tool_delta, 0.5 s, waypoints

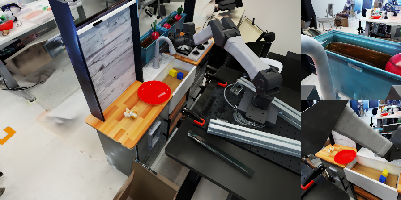R 67 677 1046, -99 17 3, 3 1 100, 35. Camera 880, 0 74 68, 100 0 0

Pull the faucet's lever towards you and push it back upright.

R494502500497498502500
